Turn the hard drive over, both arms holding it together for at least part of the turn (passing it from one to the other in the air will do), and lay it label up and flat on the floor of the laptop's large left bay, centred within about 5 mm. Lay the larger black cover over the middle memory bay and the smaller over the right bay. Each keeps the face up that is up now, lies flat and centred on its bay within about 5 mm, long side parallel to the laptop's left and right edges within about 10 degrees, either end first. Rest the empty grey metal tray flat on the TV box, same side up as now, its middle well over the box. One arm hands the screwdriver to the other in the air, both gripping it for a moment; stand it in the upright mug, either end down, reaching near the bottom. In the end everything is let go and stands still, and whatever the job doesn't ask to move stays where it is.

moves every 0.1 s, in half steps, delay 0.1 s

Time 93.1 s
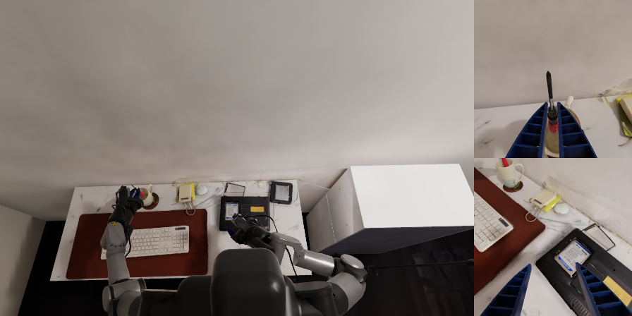C563 R492798319442564550566500575060e594752262 L370810362505546588600500494012e400756247

L507542497e514508514
L506526499e509504510
L504512501e503502505
hold
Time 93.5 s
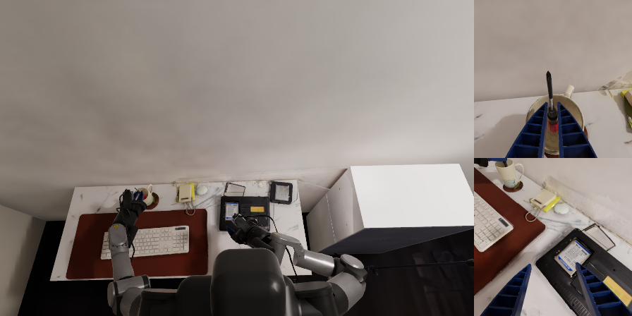C563 R492798319442564550566500575060e594752262 L371816362504546589600500495012e402757249

hold
hold
hold
L502500500498500500533
L500500500498500500533
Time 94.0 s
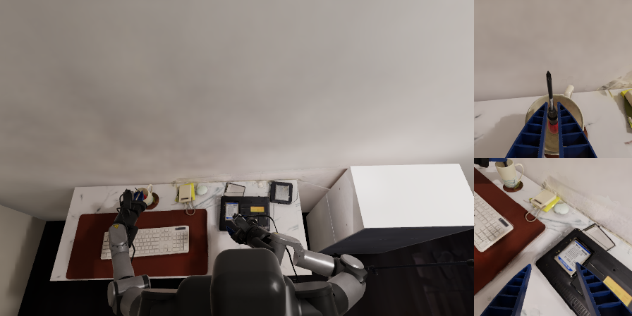C563 R492798319442564550566500575060e594752262 L372816362505547588600500495019e402757249

L498498500500500502526
L498502500500500502507
hold
hold
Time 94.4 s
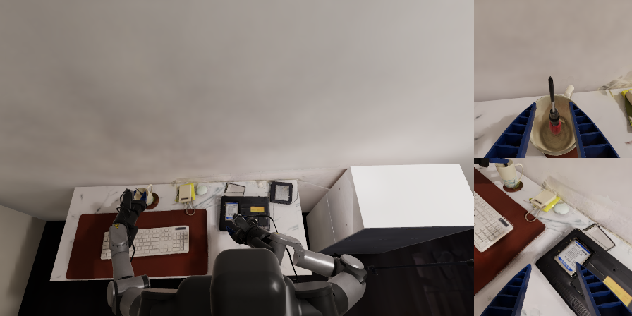C563 R492798319442564550566500575060e594752262 L371816362504547588600501495044e401757248

hold
L500468465500500500515
L500438429500500500515
L494432406499502504509
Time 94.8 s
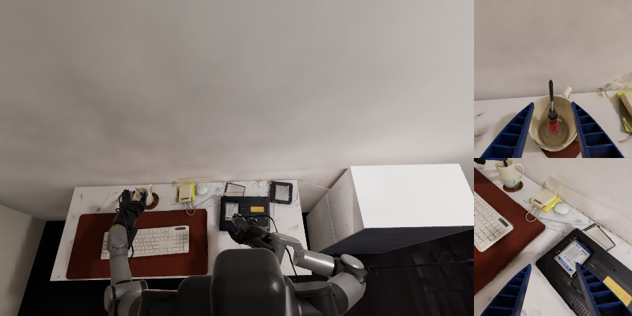C563 R492798319442564550566500575060e594752262 L371809356504546589600499496058e398754239

L496436406
L491430407
L493428410
L493460444
